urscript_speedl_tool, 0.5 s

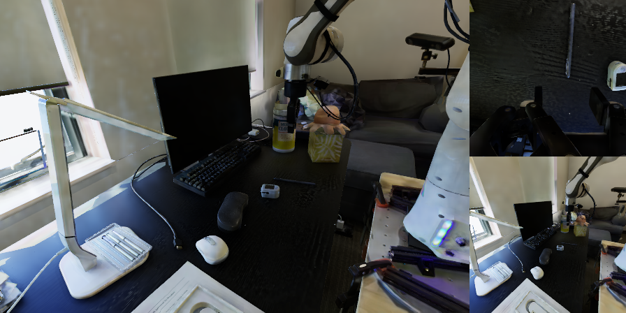R 196 282 818, -2 100 -3, -35 -4 -94, 53. Camera 482, -2 43 90, 100 4 0

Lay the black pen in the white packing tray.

speedl(in_tool([0.011, 0.035, 0.078, 0.00, 0.01, -0.01]), a=5)
rq_move(102)
